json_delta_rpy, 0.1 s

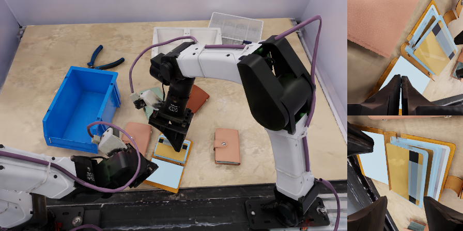R 199 -40 49, -42 26 -87, 83 -29 -48, 49. L 139 35 20, 62 -37 -69, 32 -69 65, 0. Camera -119 -15 702, 53 -2 -85, -4 -100 0

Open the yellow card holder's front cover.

{"right": {"position": {"x": -0.3, "y": 0.6, "z": 1.3}, "rotation": {"roll": 0.2, "pitch": 1.0, "yaw": 0.0}, "grip": 0.52}}
